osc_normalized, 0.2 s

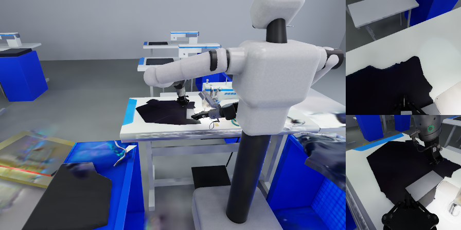R 301 246 39, 63 62 -47, 70 -72 0, 0. L 503 276 14, 41 -20 -89, -42 -91 0, 0. Camera -759 459 645, 87 -7 -48, -8 -100 0

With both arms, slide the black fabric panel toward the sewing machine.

[0.000, -0.014, -0.008, 0.014, -0.010, 0.012, 1.00, 0.000, 0.000, 0.000, 0.000, 0.000, 0.000, 1.00]
